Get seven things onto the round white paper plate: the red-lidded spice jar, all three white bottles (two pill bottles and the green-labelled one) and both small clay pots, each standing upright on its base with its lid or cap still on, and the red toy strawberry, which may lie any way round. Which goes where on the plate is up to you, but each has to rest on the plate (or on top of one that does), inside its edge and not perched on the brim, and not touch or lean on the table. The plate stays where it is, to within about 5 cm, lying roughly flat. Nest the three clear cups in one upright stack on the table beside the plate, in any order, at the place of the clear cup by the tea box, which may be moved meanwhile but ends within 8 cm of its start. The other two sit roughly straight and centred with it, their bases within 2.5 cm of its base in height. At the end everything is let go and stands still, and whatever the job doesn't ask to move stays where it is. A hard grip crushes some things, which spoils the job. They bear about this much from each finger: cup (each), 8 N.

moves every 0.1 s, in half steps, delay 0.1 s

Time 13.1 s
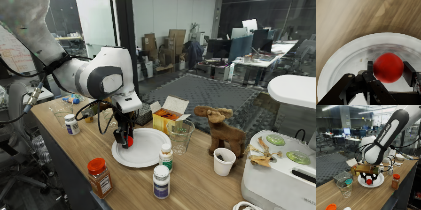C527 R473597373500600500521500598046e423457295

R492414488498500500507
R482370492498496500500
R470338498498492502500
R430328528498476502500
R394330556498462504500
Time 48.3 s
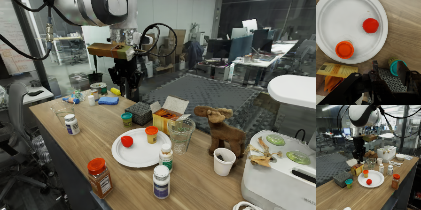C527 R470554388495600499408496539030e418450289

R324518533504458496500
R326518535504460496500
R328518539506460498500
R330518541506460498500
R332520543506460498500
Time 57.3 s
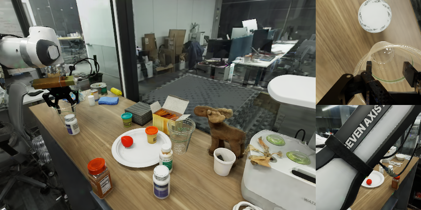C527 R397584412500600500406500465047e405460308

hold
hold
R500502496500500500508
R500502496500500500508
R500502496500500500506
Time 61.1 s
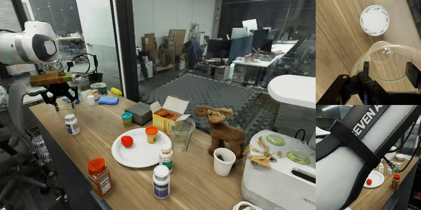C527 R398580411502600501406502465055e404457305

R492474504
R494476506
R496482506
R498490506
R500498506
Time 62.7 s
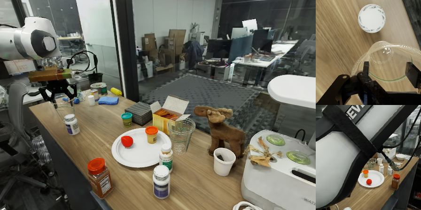C527 R397577411500600500406500466055e404457305

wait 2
R500494500
R500488500
R500466498
R500448496
R500414494
R502388490
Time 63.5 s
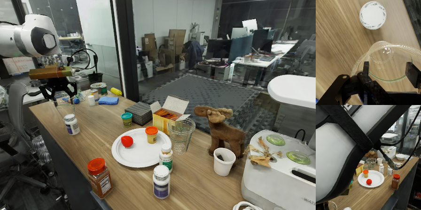C527 R397574412499600500406500466055e404456304

R510376484500502498500
R518378480500504498500
R548404468500510498500
R576432458498516500500
R606462446498522500500
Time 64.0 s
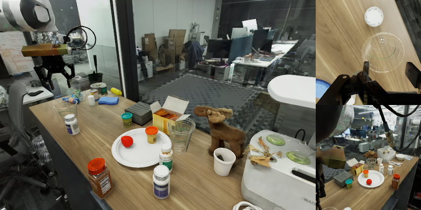C527 R400554412500600501405500468055e402450297

R626484439498526500500
R636496433498528498500
R638498429500530498500
R636496429500530498500
R632494431502530498500
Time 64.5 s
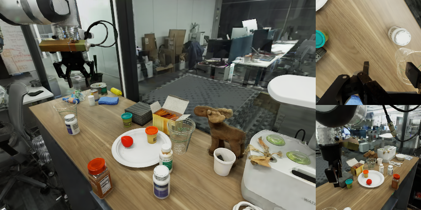C527 R425551404499600499401499485055e407448292

R630494433502530498500
R630494435502530498500
R630494437502530498500
R630494437502530498500
R630494441502530498500
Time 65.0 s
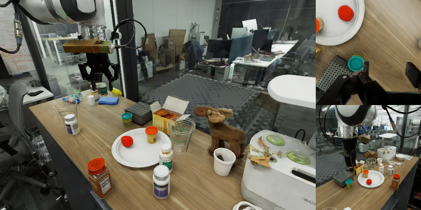C527 R453551393499600499400499504055e412447288

R630492445502530498500
R632492449504530498500
R632494453502530498500
R634500457502530498500
R636502459500532500500
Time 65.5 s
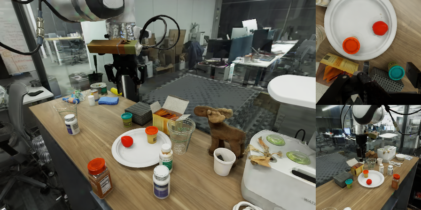C527 R479550381500600500403500523055e417448285

R636504459500532502500
R640504459500534502500
R638504461500534502500
R638504463500534500500
R618504470498530500500
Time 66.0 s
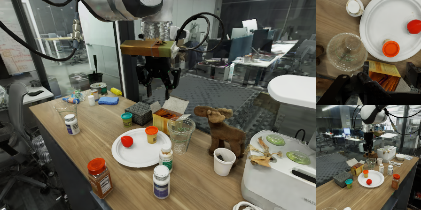C527 R505550371500600500408500540055e426453285

R600504478498526500500
R568504490498520502500
R546502498500516502500
R524502504500510500500
R512500504500508500500
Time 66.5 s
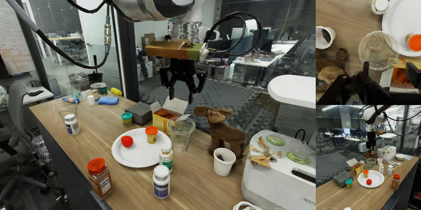C527 R521551366500600500413499550055e433458287

R506500504498508500500
R502498502498508500500
R502498502498506500500
R502500500498506500500
hold
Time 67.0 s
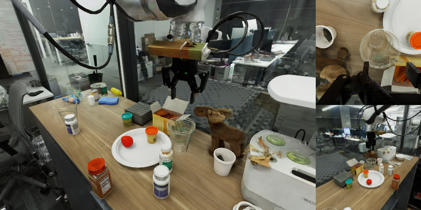C527 R522550367499600501414499551055e434459288

hold
hold
hold
hold
hold
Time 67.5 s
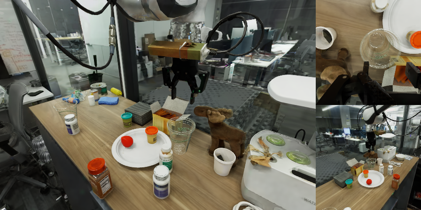C527 R522551367499600500415499553055e434460288

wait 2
R490492504
R480484508500498500500
R436488524500492500500
R396494536500488500500
R348502547500482500500
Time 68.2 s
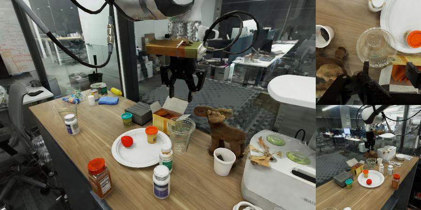C527 R519550370499600500414499551055e433459289

R320508551500480498500
R308512551502478496475
R308514545502478494475
R312514539502478494478
R316516535502478492487
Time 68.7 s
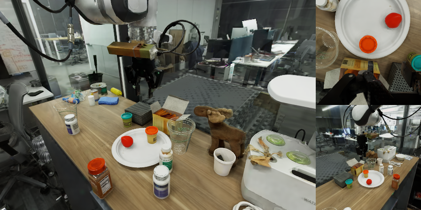C527 R486553384497600499408497540038e422453290

R320516535502478492500
R322516537502476492500
R324516541502476492500
R328514543504476492500
R330516545504478492500
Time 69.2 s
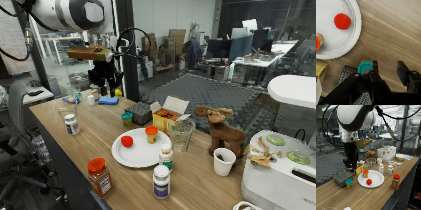C527 R450557396497600498404497527030e412450292

R332516547504478494500
R332516549504478494500
R332520555504476494500
R344540557506478494500
R354558561506480496500
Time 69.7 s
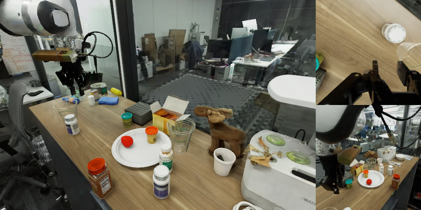C527 R416560406498600497401499513030e404450296

R398558550504484496500
R438552540504490498500
R476532530506494498500
R498514522506496498500
R506502516506498498500
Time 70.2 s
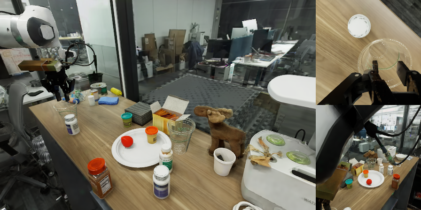C527 R398569412499600497400499505030e401455303

R504496512506498498500
R504496510506498498500
R504498508504498498500
R502500504
hold
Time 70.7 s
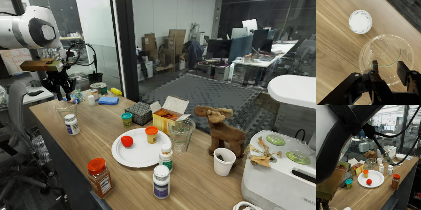C527 R398569413500600498400500505030e401455304

hold
hold
hold
R500502496
hold
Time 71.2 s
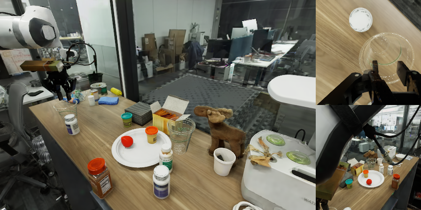C527 R398569414500600499400500505030e402455304

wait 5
R500508498502496500500
R500518500502492500500
R500542498500484500500
R498560500500478500500
R498570502500474500500
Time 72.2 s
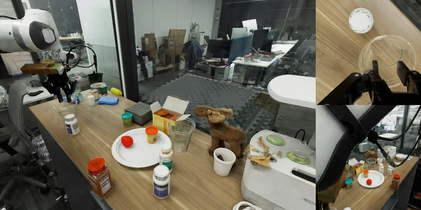C527 R398572413500600500400500501030e402456304

R498574504500474502500
R500560504500478502500
R502544506500482502500
R502526506500486500500
R502512506500490500500
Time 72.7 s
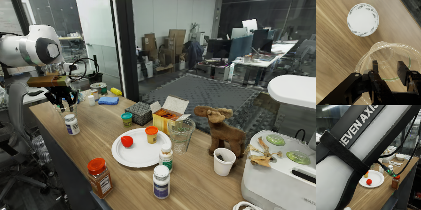C527 R398583413500600500400500490030e404460308

R502506506500494500500
R502504506
R502504506500494502519
R502504506500494502519
R502504506500496502524
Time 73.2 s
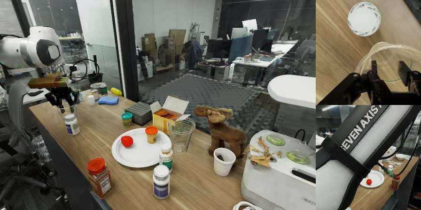C527 R398584413500600500401500488037e404460309

R500504506500496502516
R500504504498498502507
R500504504
R500504504
hold
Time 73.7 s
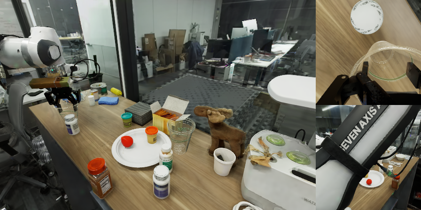C527 R398584414500600501401500486057e404460309

R498504498
R498504496
R496504494
R496504494
R496502494
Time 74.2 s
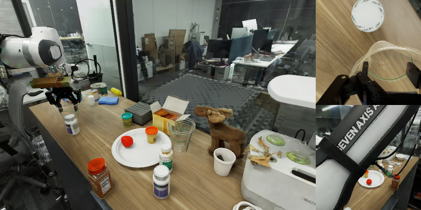C527 R398584414500600500401500486057e405461309

R496502494
R498500496
R498500496
R498494496
R498488494
R498480494
R498470492
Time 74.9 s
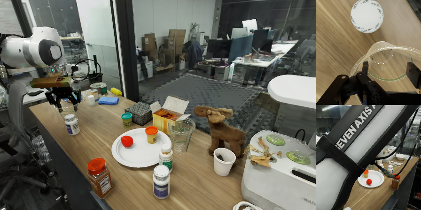C527 R398584414499600499401499486057e405461310

R498460492
R502450492
R504448494
R506448494
R508456494
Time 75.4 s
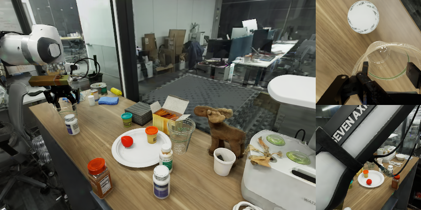C527 R397582413498600498401498486057e404460309

R508462494
R508468494
R506470494
R506474494
R502482492
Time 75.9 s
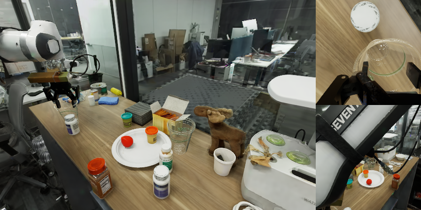C527 R398579413499600499401499486057e404459308

R500492492
R500500492
R500504496
R500504500
R500502504
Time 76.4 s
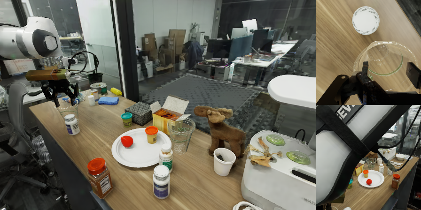C527 R398577412500600499401500486057e403457306

R500502506
R500500506
R500500506
R500500506
R500500506
R500500506
R500502508
R502504508
R504508510
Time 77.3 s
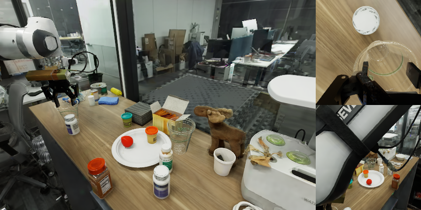C527 R398577412500600499401499486057e404457306

R506512512
R506520512
R504528512
R504534512
R504536512
R504530512
R506524512
R506516512502500496506
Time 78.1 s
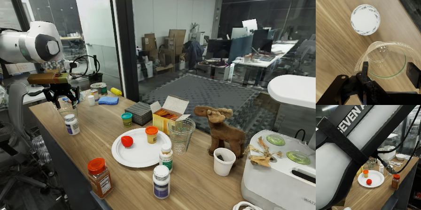C527 R398580412498600499401498487057e404459307

R508512512502500496506
R508512510502500496505
R508512508
R506512506
R506512504
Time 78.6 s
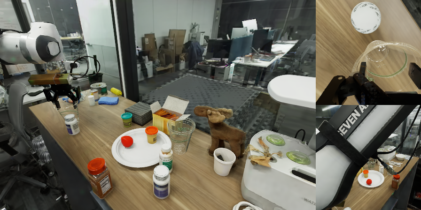C527 R398581413498600501401498487063e404459307

R504510504
R502510502
R500508502
R498506500
R496504498
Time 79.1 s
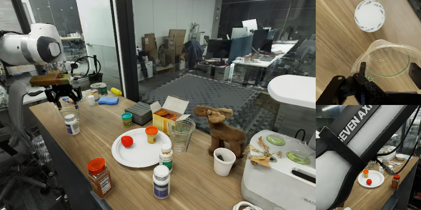C527 R399581414500600501401500486063e404460308

R496504498
R496504498
R496504498
R496502498
R496502498
R496502498
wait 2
R498500498
R498494498
R500488498
R500480498
R500470500
R506462502
R512454502
R522454506
R532454508
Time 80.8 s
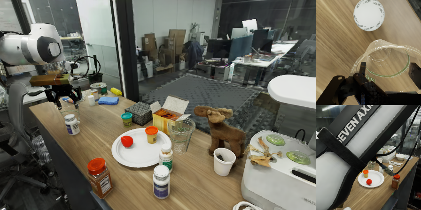C527 R399581415500600501401501487063e404460308

R540458508
R544464510
R536468506
R528472506
R518474504
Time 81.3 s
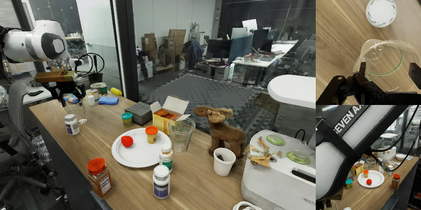C527 R404579416501600501401501488063e405460308

R514474502
R512474500
R512474498
R508476500
R504480498
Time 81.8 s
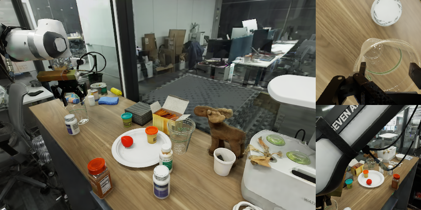C527 R406578417501600501401501487063e406460308

R498486496
R496490494
R494494494
R496496494
R498498494
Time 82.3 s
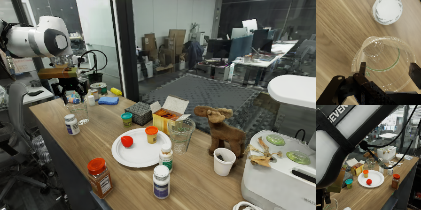C527 R406576417500600500401500487063e406460308

R500500494
R502502494
R500502494
hold
hold
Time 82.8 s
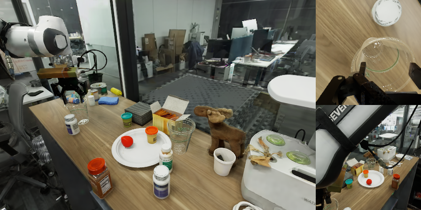C527 R406576416500600500401500487063e406460308

hold
hold
hold
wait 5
R500498502500500500491
R500498502500500500491
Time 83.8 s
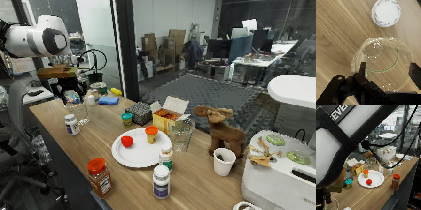C527 R406576416500600500401500486063e406459307

R500488502500500500494
R500478502
R502466500
R502456498
R506450468498506500500
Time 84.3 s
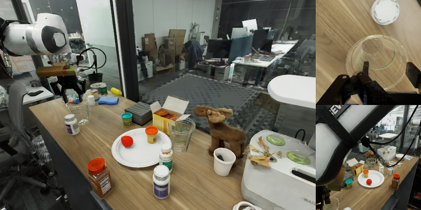C527 R405573417500600502401500487055e405458306

R510444440496512500500
R514468400494520500500
R519494370494528498500
R514528382494524498500
R510552408498518498500
